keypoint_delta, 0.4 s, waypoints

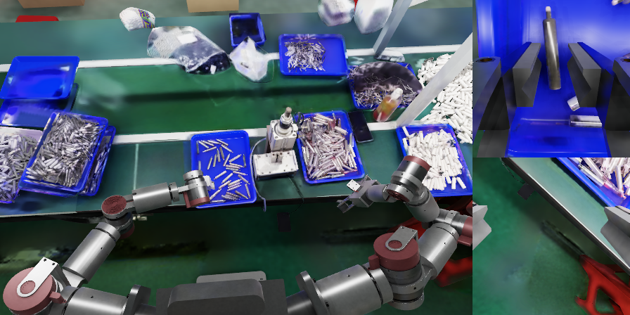R 401 1118 366, -5 95 30, 71 -18 68, 82. L -142 1300 449, 1 98 21, 99 -4 16, 22. Camera 1322, 0 91 42, 100 1 0

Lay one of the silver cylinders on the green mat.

R500500500500500500500500500 L499500501479501495522499502
